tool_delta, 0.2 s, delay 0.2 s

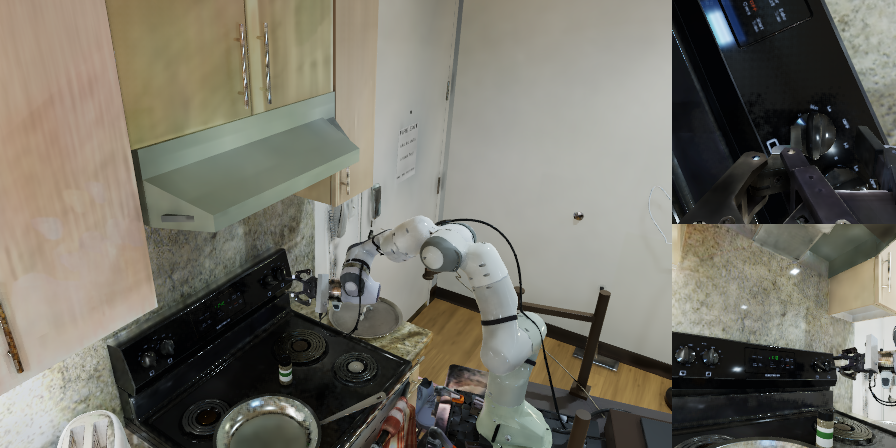R -178 1044 1668, -96 8 28, 6 -89 46, 45. Camera 1340, 0 43 90, 100 0 0

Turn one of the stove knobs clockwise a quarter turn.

done
